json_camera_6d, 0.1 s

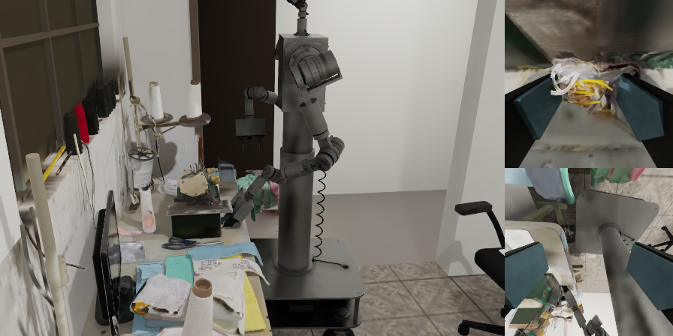R -6 -101 2273, 5 100 0, 99 -5 14, 81. L -108 229 1828, -61 77 21, -10 -34 93, 56. Base. Camera 841, 0 -94 -34
{"right": {"position": [-0.006, -0.101, 2.273], "rotation": [-0.135, 0.009, 0.991, 0.989, -0.051, 0.136], "gripper": 0.081}, "left": {"position": [-0.108, 0.229, 1.828], "rotation": [-0.788, -0.546, -0.284, -0.102, -0.340, 0.935], "gripper": 0.056}, "base": [0.000, 0.000, 0.000]}

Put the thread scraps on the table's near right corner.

{"right": {"position": [-0.006, -0.101, 2.273], "rotation": [-0.135, 0.010, 0.991, 0.989, -0.051, 0.136], "gripper": 0.082}, "left": {"position": [-0.108, 0.236, 1.830], "rotation": [-0.788, -0.546, -0.286, -0.104, -0.340, 0.935], "gripper": 0.057}, "base": [0.000, 0.000, 0.000]}
